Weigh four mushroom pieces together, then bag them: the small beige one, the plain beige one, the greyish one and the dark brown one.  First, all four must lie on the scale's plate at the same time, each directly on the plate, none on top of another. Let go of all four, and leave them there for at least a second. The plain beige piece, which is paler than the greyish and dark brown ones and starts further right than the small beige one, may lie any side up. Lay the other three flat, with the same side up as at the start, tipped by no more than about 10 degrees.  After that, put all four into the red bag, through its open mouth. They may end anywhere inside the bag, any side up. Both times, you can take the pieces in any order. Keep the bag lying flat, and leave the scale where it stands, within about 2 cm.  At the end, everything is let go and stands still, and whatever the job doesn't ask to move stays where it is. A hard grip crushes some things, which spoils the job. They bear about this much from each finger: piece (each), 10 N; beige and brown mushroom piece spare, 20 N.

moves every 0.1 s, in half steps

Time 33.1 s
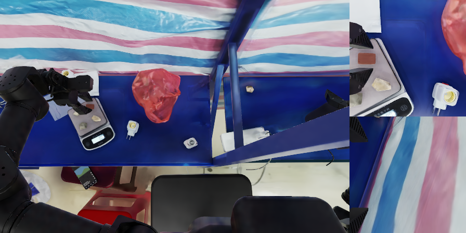C577 R647701330467558575592502539108e630687210 L412724313514599500503500400034e411624239

L498532498
L498518500500498500485
L498508500500498500485
L498502502502500500489
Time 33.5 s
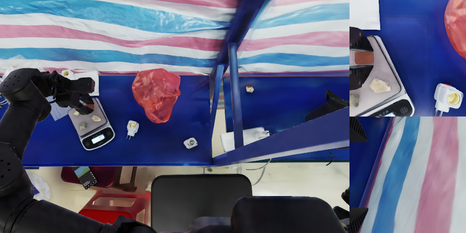C577 R647701330467558575592502539108e630687210 L412727313514599500503499400023e412625240

hold
L498490502
L500476502
L502460502
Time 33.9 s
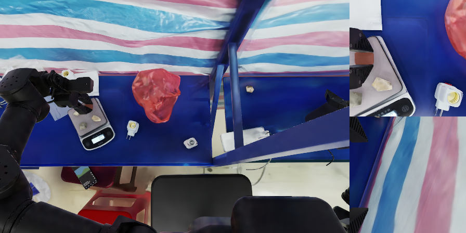C577 R647701330467558575592502539108e630687210 L411724312513599500504500400022e411625239

L504450504
L504466504
L504486506
hold
